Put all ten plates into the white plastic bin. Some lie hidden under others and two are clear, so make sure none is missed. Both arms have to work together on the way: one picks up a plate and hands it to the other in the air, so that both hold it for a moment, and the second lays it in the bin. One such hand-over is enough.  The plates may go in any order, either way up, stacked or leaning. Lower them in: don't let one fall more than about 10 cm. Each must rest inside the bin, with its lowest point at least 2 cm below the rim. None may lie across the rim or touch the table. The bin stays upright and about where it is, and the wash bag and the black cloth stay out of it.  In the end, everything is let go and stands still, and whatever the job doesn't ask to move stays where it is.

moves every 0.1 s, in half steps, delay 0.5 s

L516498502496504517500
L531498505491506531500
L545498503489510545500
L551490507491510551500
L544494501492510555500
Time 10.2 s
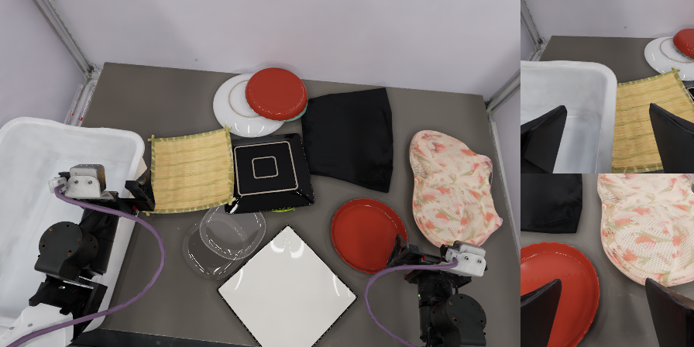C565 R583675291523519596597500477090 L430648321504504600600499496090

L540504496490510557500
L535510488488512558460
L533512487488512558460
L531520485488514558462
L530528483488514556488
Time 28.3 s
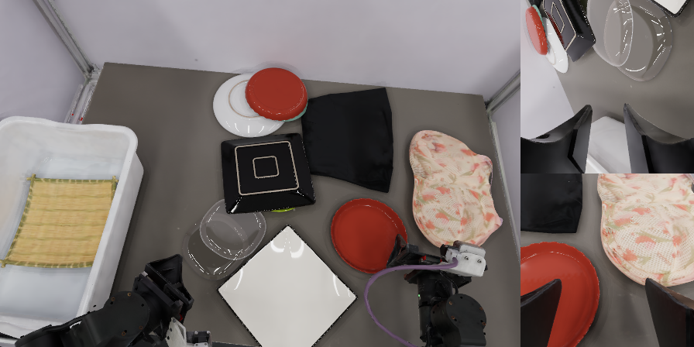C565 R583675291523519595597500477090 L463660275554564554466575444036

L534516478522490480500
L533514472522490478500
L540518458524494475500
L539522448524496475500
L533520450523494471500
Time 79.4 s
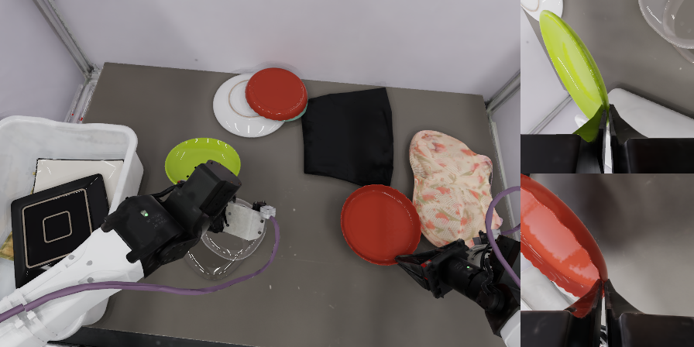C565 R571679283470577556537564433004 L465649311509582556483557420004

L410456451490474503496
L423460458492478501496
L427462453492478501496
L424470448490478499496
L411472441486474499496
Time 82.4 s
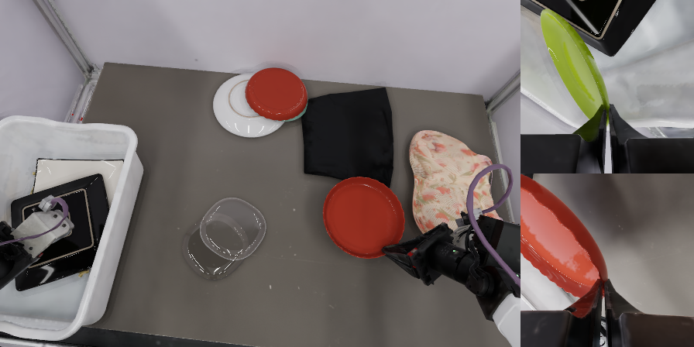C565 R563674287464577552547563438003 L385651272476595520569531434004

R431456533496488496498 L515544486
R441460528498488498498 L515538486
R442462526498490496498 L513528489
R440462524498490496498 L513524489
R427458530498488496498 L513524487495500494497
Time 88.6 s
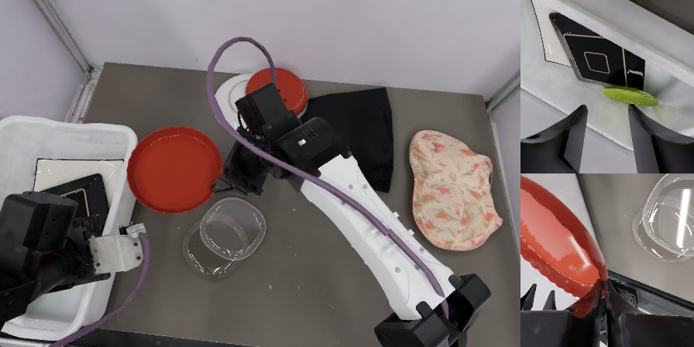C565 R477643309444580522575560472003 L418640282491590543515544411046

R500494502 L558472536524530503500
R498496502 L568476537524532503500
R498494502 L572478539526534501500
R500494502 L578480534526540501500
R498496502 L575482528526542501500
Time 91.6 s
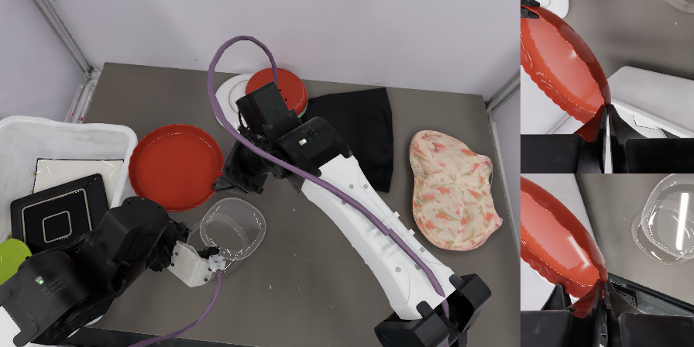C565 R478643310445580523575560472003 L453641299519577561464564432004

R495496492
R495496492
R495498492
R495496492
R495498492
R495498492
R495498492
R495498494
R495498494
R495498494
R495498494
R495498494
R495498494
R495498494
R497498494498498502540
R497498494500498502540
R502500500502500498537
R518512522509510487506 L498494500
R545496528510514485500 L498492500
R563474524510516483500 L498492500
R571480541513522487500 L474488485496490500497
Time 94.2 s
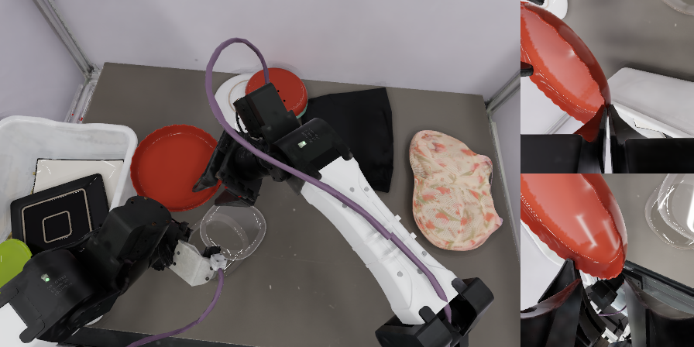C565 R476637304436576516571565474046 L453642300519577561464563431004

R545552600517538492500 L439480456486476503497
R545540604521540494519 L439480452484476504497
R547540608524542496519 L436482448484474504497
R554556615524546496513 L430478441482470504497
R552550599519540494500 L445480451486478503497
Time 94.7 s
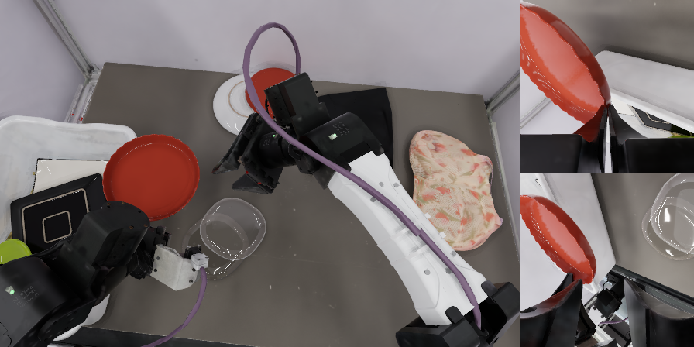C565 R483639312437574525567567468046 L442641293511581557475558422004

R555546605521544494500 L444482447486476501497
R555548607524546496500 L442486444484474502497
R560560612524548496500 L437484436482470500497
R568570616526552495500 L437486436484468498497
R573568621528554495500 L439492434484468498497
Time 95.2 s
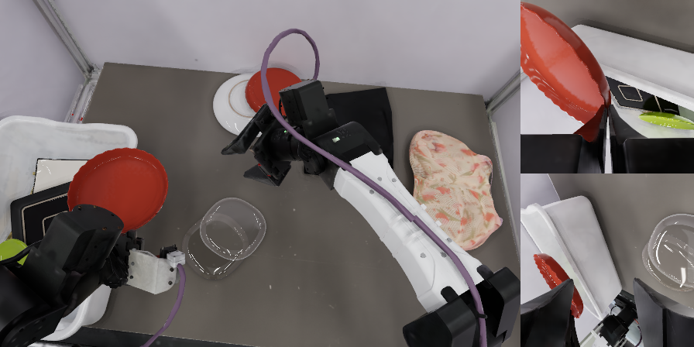C565 R487646324439570538559572463064 L432639286503586552488552415004

R572572617526554495500 L445498437484470498497
R574578615525556493500 L448508441483468496497
R576590615525556493500 L450514447485468495497
R568590592517548492500 L466514459487476495497
R567588584515546490500 L474518462488482497497
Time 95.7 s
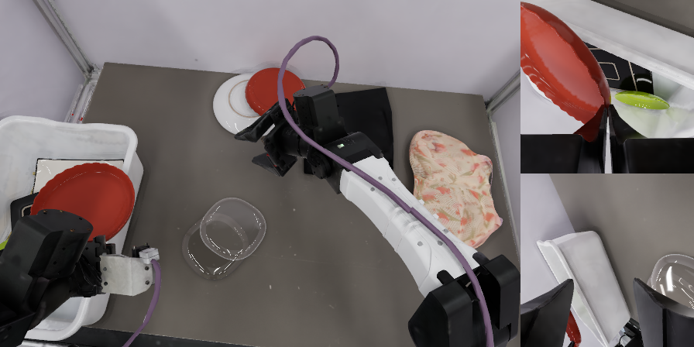C565 R492652336443563553550578462064 L422637279494589546505546412004

R573586583517550492500 L474536460483480496497
R582590592523556494500 L465550457481470494497
R583596586519554492500 L466550459483470496497
R591606587521558492500 L471560471487472493497
R593600587525562491500 L474570481491472493497
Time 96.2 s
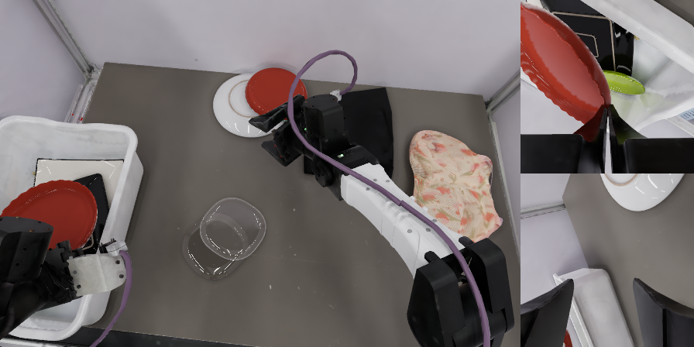C565 R498659348452553570540584464064 L412637273487590542525544414004

R584580574523556492500 L481560488493478493497
R581580568523556494500 L489556493495484494497
R579576562523558494500 L500550500497490494497
R572564551519552494500 L504542500497494494497
R566558537511544493500 L506526495498496496497
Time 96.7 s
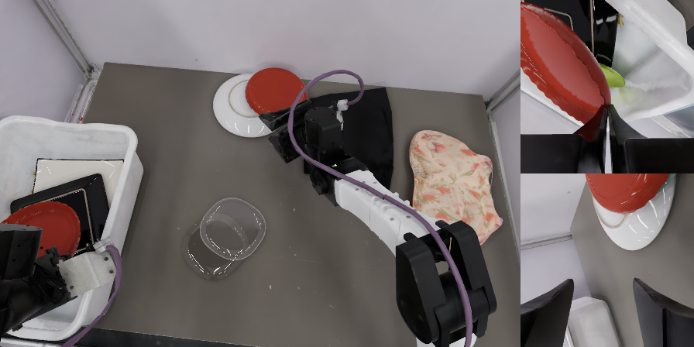C565 R503669358463544582534588467064 L405646267482593533541537417004

R561542526507536493500 L506508497500498496533
R554532521505530493500 L505502493498500496533
R552536517503528492500 L503502490496500496528
R550542515499528492500 L505502485494502497500
R545544511497526492500 L506490483492502497500
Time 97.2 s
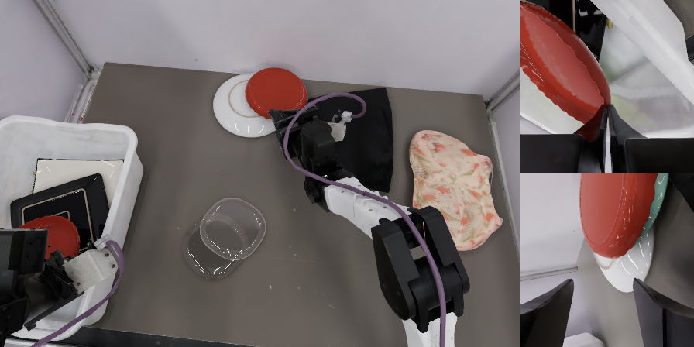C565 R508677366478534592528592473064 L402656266480594529551535421004

R539542508495522492500 L510478479492502499500
R533528505497518494500 L512454477492502499500
R523510504500512496500 L511438473492500499500
R517496504502508498500 L507448471490500499500
R509494505 L503456470488500499500
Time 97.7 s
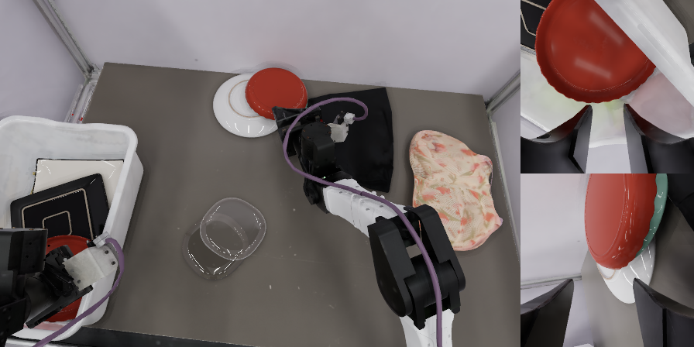C565 R510677368484530594527593475064 L403656267481593531552537423035

R504496504 L501464468484500500500
R502496502 L501460472484500502500
R500496502 L501462474486500501500
R500496500 L501470474486502501500
R500496500 L501478472486502501500
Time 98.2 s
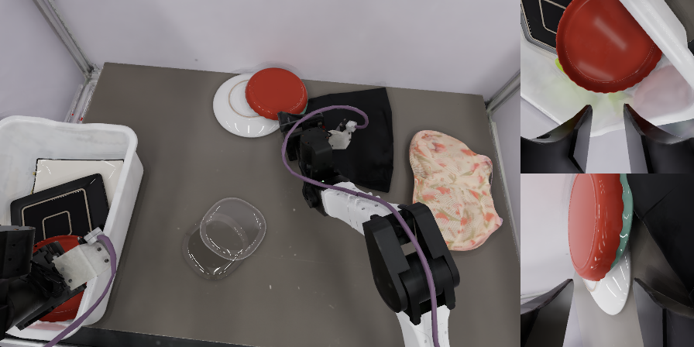C565 R514682369492532594528592471064 L404647267482592535552539424035

R498496500 L499478474488502501500
R496496500 L500480476488502501500
R496496500 L500478478488502501500
R496496500 L500478480488502501500
R496496500 L500484480488502501500
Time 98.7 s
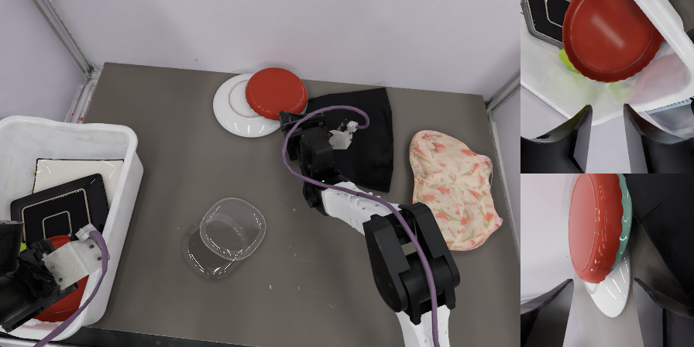C565 R514682369493532595528592471064 L404641266482593533553538424035

R496496500 L500490480490502501500
R496496500 L500494478490502501500
R496496500 L500496478490502501500
L500496480490502501500
L500496480490502501500
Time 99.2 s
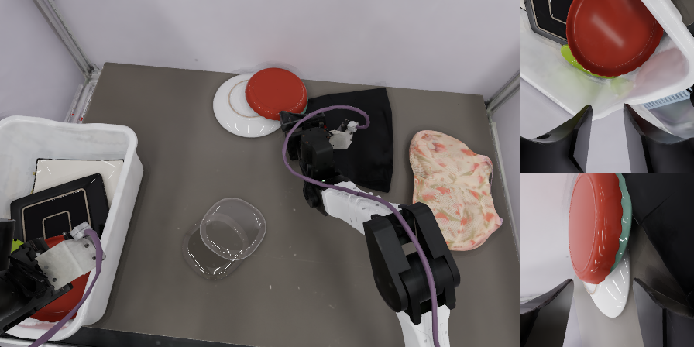C565 R514682369493532595528592471064 L404637266482593533553537424035

L500496484490502501500
L501498488494502501500
L501500492
hold
hold
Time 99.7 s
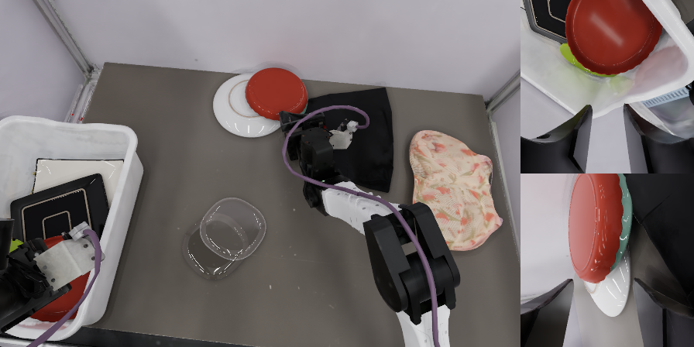C565 R514682369492532594528592471064 L404637265482593532553536423035

hold
hold
hold
hold
hold
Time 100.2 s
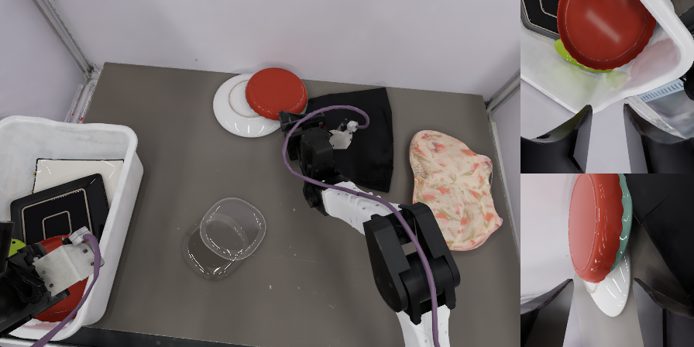C565 R514682369492532594528592471064 L404636263482594528552534421035

hold
R499506506
R495512515
R495512515
R497522506
R500540504494500497500
R499544508492500497500
R496542517492500497500
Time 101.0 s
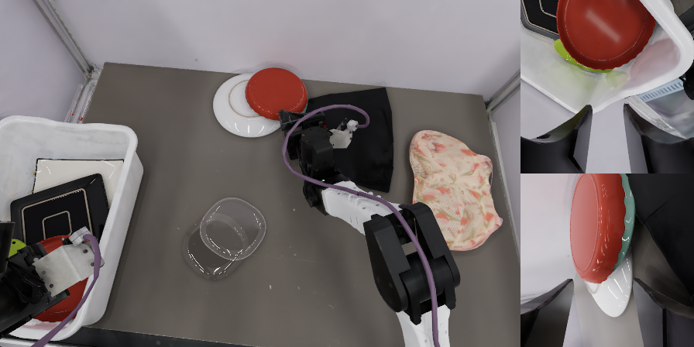C565 R514681370492531595527592472064 L404636263482594528552534421035

R496540523494500497500
R495530527494500499500
R495524531494500499500
R495518533492500497500
R496512535492500497500
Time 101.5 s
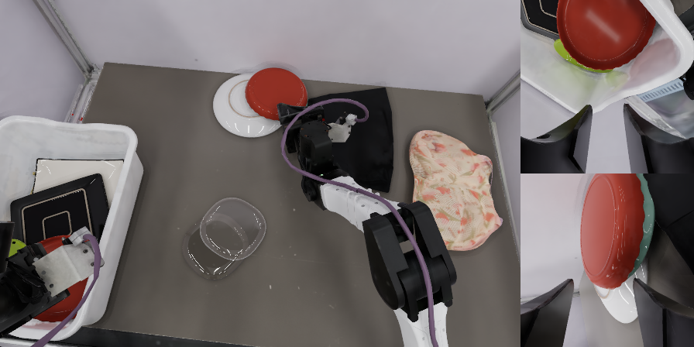C565 R513679374492529595526593474064 L404636263482594528552534421035

R496510537492502497500
R496512539492502497500
R498522540492502497500
R498532542490502497500
R503542530489500495500
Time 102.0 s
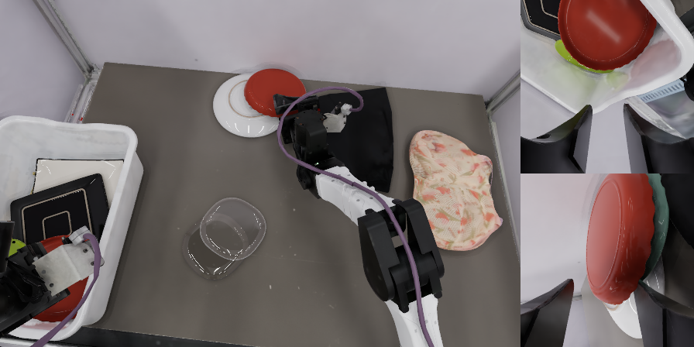C565 R510677379491528595526593475064 L404636263482594529552534422035

R506548519487500495500
R509552505487500495500
R506544501490500497500
R506538499492500497460
R506534499494500497460
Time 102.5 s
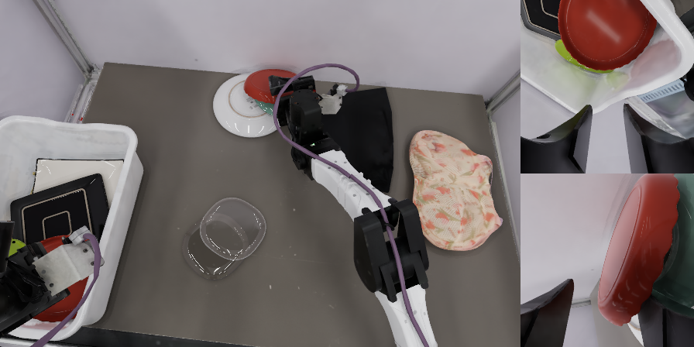C565 R507671389491526596526594476064 L404636263482594529552534422035

R506530501496500498460
R508534499495500494471
R508540497495500492474
R514556495490500485481
R517566492486502483485
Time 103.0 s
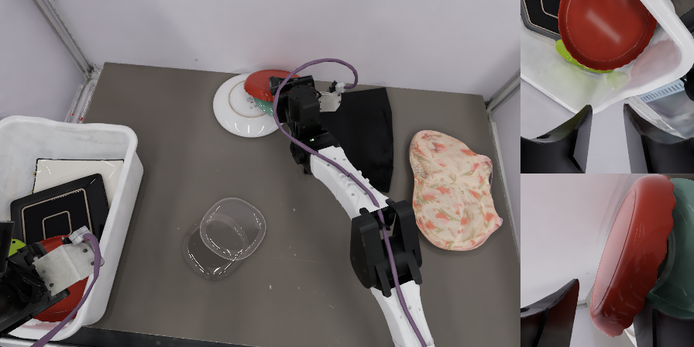C565 R507673390492530595526593473041 L404636263482594529552534422035

R517566492484502484485
R522546476486502485485
R526526457489502489490
R526500459498504500490
R523462473509508513490
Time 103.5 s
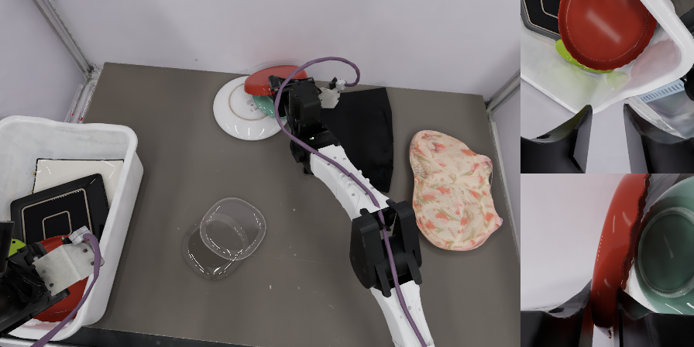C565 R506668391489524596520595478016 L404636263482594529552534422035

R517448490519510526490
R510432497528512537490
R508428499526510534490
R506424501523508526490
R504422504520506522490
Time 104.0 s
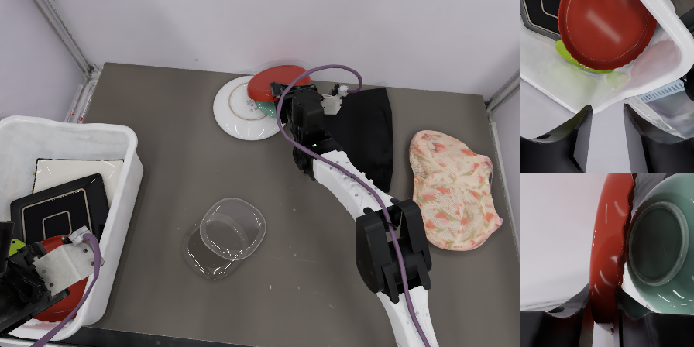C565 R508669387489525596521595478016 L404636263482594529552534422035

R502422504520506520490
R502420504520504520490
R502420504520504518490
R500422502518504516490
R500426502518502514490
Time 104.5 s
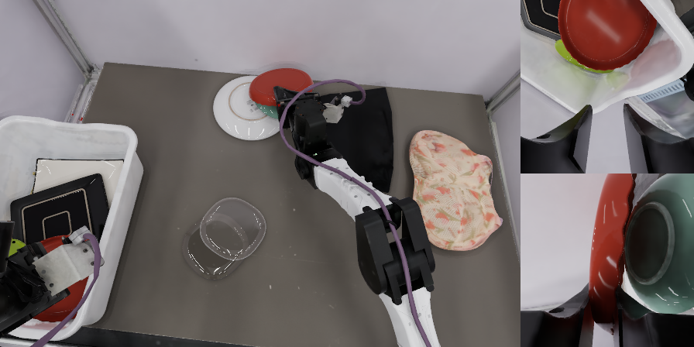C565 R509671386490521597514597481016 L404636263482594529552534422035

R498434502515502510490
R498444500513500507490
R498462500508500503490
R496486500
R496506500
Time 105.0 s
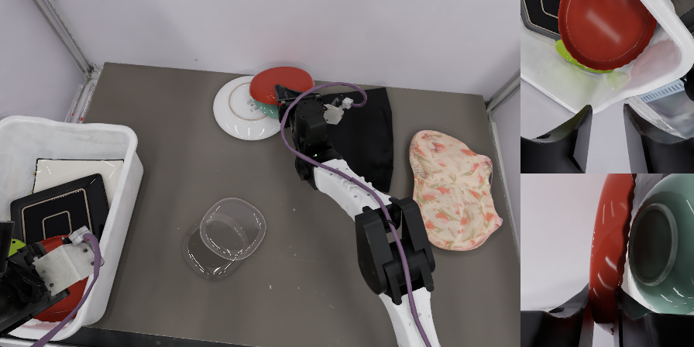C565 R510669386492518598509598483016 L404636263482594529552534422035

R498518500496498496490
R498520500494498497490
R498518500494498497490
R496518498496498496490
R496516500
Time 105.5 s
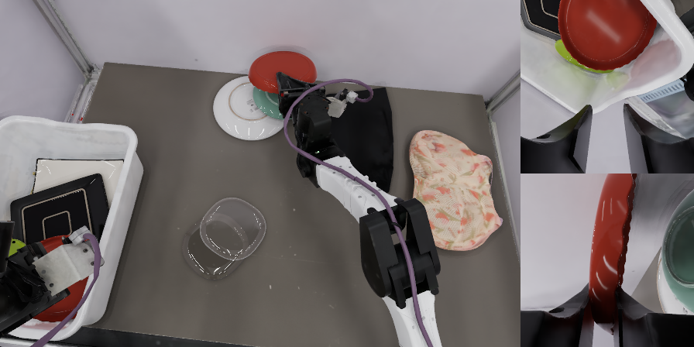C565 R510659386492509599503600491016 L404636263482594529552534422035

R498514500
R498514500
R498512500
R498510500
R498508500
R498506500
R498506500
